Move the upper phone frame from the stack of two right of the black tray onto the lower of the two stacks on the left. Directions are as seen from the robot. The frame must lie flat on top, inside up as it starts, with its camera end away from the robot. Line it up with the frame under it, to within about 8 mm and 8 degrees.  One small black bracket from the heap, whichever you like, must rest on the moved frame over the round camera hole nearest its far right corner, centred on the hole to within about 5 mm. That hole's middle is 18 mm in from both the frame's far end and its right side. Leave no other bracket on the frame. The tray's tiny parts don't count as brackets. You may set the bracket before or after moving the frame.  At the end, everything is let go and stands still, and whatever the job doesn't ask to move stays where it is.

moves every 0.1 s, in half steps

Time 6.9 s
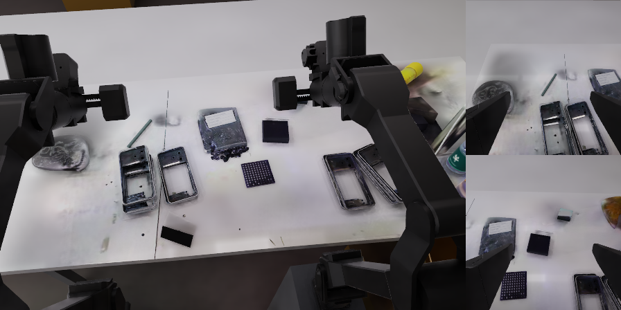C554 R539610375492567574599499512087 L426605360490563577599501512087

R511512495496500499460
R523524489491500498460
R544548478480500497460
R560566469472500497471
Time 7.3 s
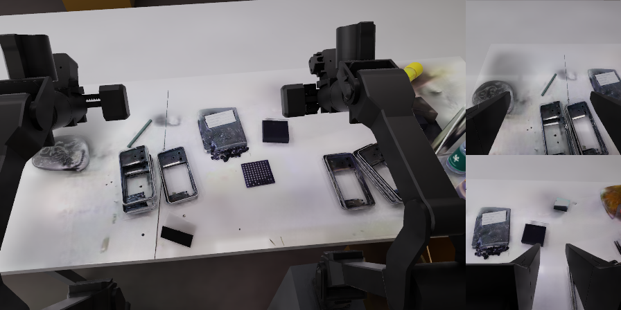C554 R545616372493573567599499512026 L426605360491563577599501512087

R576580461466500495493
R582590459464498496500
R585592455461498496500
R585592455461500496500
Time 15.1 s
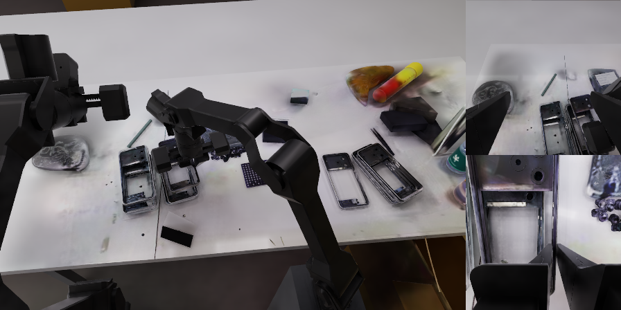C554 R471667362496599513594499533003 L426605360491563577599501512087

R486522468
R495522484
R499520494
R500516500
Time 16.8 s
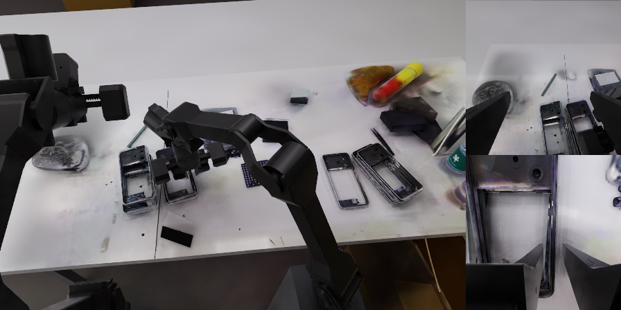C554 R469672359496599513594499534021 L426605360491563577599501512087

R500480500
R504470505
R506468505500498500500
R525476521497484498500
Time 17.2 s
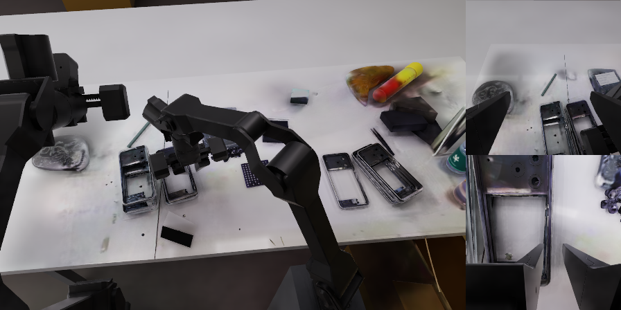C554 R470667360496599513594499534021 L426605360491563577599501512087

R539486531494472495500
R564498554490464493500
R582508565492460491500
R582512565490460493500
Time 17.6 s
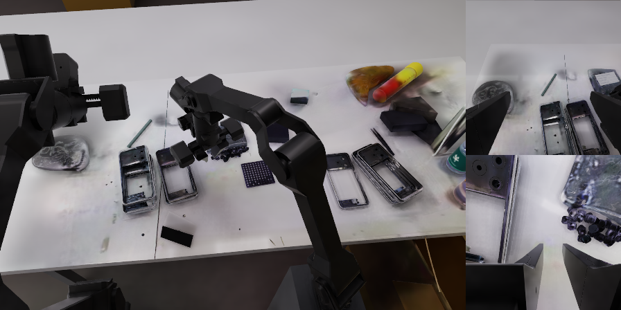C554 R484666371498600505582498557021 L426605360491563577599501512087

R573510559490460493500
R551508542494470495500
R536506532496480495500
R515504513498492496500
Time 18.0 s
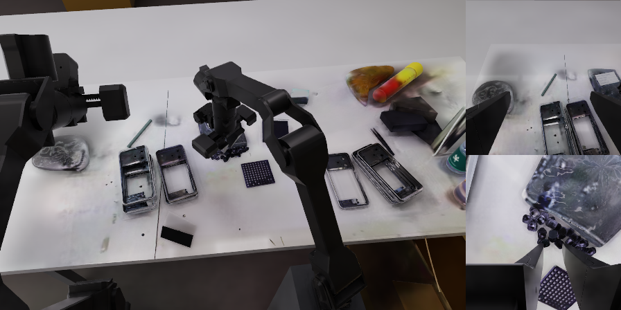C554 R493668379501600500570500572021 L426605360491563577599501512087

R505500504
hold
hold
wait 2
R498508503
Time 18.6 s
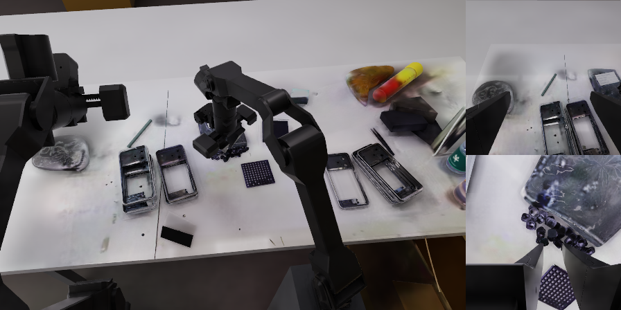C554 R493668379501600499569500572021 L426605360491563577599501512087

R494518508500500503500
R492528507
R495534504
R497530500
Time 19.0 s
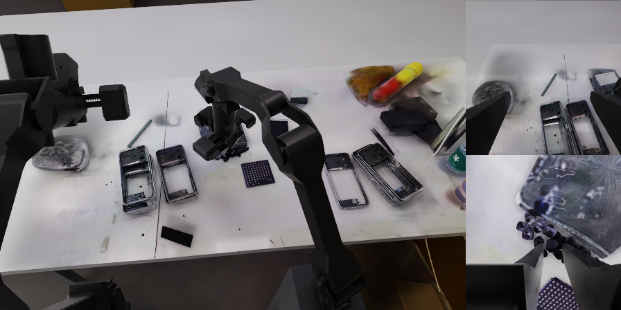C554 R493673380500600500570500572021 L426605360491563577599501512087

R499520502
R500514500
R498512499
R500508497
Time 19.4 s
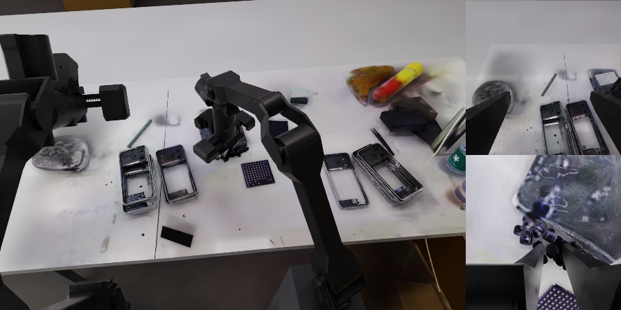C554 R493675381500600500570500572021 L426605360491563577599501512087

hold
R501504498
R501504498
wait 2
R501502498498500499488
R500502497498500499488
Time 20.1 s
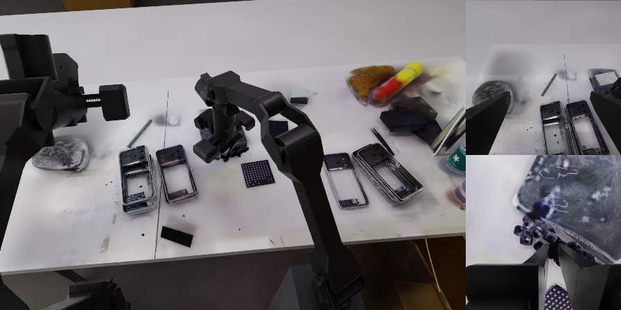C554 R492675381500600500570500572009 L426605360491563577599501512087

hold
hold
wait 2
R500494500
R500490500
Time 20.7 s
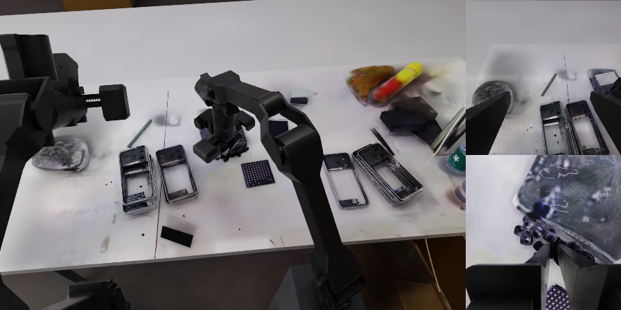C554 R492675380500600500570500572008 L426605360491563577599501512087

R501474498
R501458498
R486452499505504504500
R473452500506510505500
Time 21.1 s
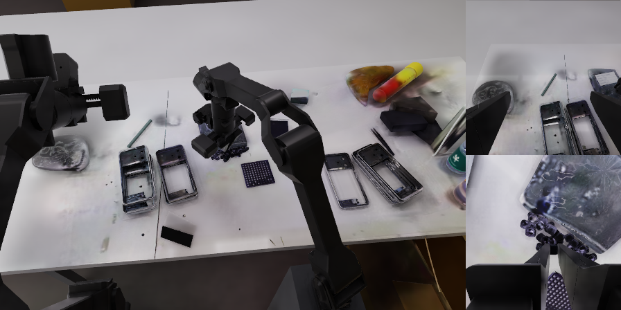C554 R491669380500600500571500571008 L426605360491563577599501512087

R441462496511524508500
R416470493515534511500
R394484489515536511500
R387490492516536512500
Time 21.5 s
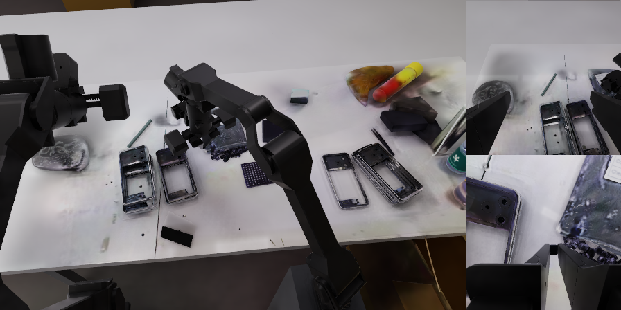C554 R474665378495599510584499554008 L426605360491563577599501512087

R409498493515534511500
R432504495515534511500
R454508499510526510500
R463510500507518508500
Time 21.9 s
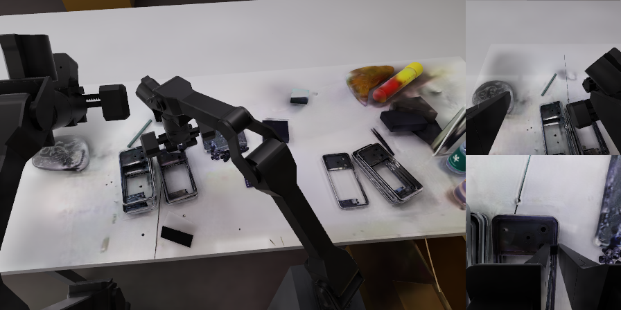C554 R461667377493598519594500535008 L426605360491563577599501512087

R478504499503508502500
R492496501
R499492502
R500494503
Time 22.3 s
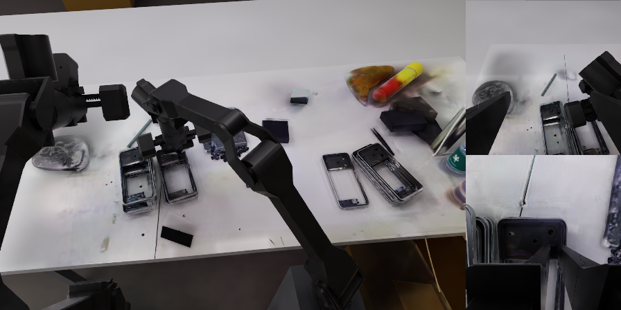C554 R459668377493598520594499533009 L426605360491563577599501512087

R500496503
R499494502
R499496502
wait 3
R496500509502500501500
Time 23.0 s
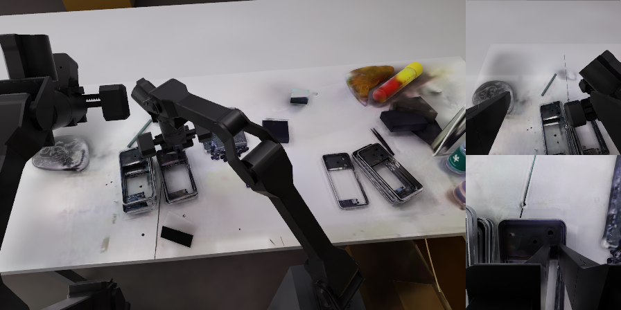C554 R459667377493598521594500533009 L426605360491563577599501512087

R493504517503500502500
R493510517
R495518511
R498516506
